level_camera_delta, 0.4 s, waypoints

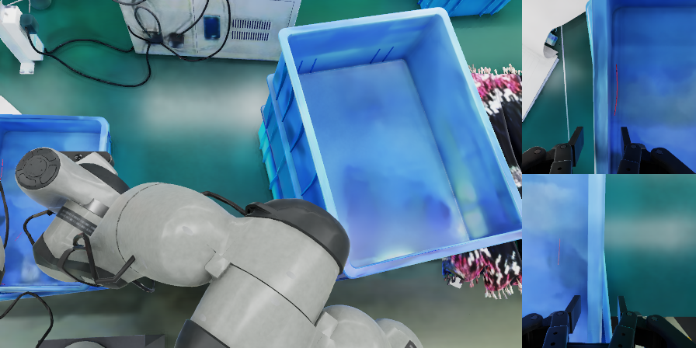R -280 1007 190, 1 100 0, 100 -1 3, 44. L -553 1009 257, 0 100 1, 100 0 3, 44. Camera 1167, 9 96 28, 100 -9 0

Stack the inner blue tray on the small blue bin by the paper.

R499483501500500500500 L499483498500499500500
